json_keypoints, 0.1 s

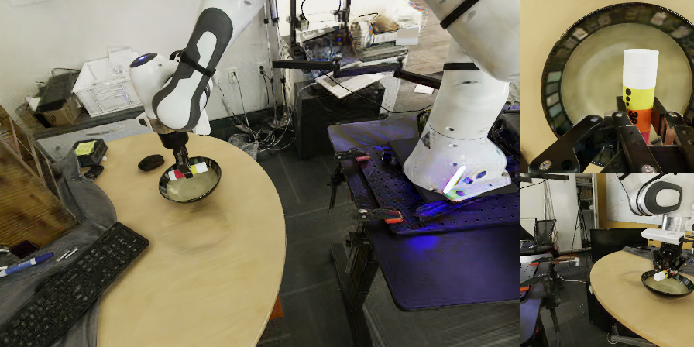R 654 -170 89, -1 1 -100, -20 98 1, 29. Camera 420 459 654, 2 -71 -70, -99 8 -10
{"arm": {"points": [654.3, -171.3, 208.9, 658.5, -194.2, 88.7, 648.5, -146.4, 89.1]}}

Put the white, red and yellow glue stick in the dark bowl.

{"arm": {"points": [657.9, -173.4, 176.7, 659.8, -182.7, 56.6, 655.7, -162.9, 56.7]}}
